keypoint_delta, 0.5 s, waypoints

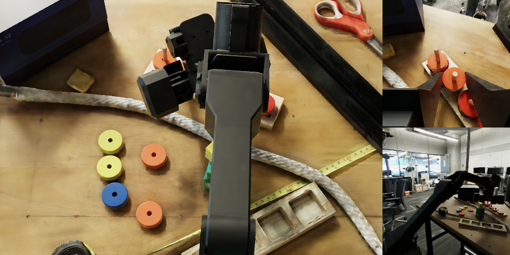R -2 739 505, -32 70 64, 90 0 44, 34. Camera 779, 0 88 48, 100 0 0

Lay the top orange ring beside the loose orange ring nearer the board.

R500487500506501503496501498
